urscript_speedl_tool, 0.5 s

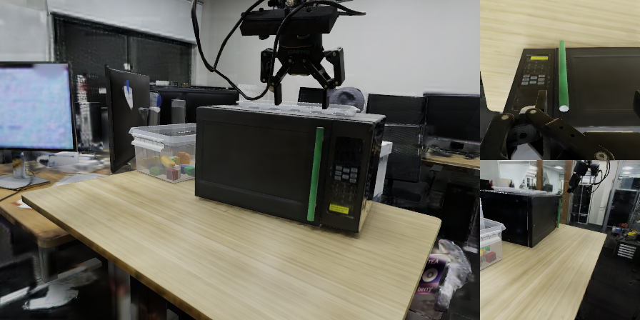R 118 31 605, 17 94 28, -87 1 49, 88. Camera 311, 1 23 97, 100 -5 0

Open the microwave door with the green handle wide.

speedl(in_tool([-0.002, 0.000, 0.001, 0.00, 0.00, 0.00]), a=5)
rq_move(0)
